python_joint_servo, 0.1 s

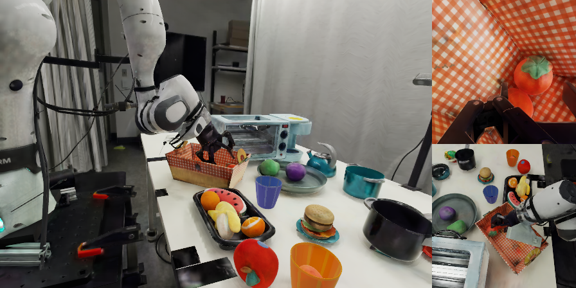R joints 55 39 -25 -141 15 206 115, 534 195 73, 57 -1 -82, 82 -2 57, 65. Camera 216 -486 349, 36 89 -27, 93 -36 5
arm.servo_j([0.954, 0.672, -0.435, -2.468, 0.262, 3.597, 2.004])
arm.gripper.move(0.065)

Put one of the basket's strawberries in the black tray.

arm.servo_j([0.911, 0.713, -0.411, -2.415, 0.248, 3.586, 2.009])
arm.gripper.move(0.064)
